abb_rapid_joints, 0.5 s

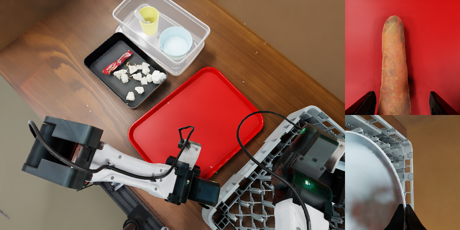R joints 15 96 74 -35 62 -21, 406 -296 237, 48 -77 -41, -3 -48 88, 3. L joints -60 104 60 -44 -18 -84, 197 0 32, 29 11 -95, 40 -92 2, 51. Camera 142 4 772, 20 18 -96, 70 -72 1
T_ROB_R: MoveAbsJ [14.6,95.7,74.5,-35.2,62.1,-21.3], vmax, fine, tool0;
T_ROB_R: g_MoveTo 3.3;
T_ROB_L: MoveAbsJ [-59.8,103.8,60.1,-43.6,-18.3,-83.9], vmax, fine, tool0;
T_ROB_L: g_MoveTo 51.2;

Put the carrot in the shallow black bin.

T_ROB_R: MoveAbsJ [13.7,95.5,70.5,-32.5,60.0,-20.7], vmax, fine, tool0;
T_ROB_R: g_MoveTo 0.0;
T_ROB_L: MoveAbsJ [-59.9,103.9,58.1,-42.7,-18.3,-84.1], vmax, fine, tool0;
T_ROB_L: g_MoveTo 51.7;
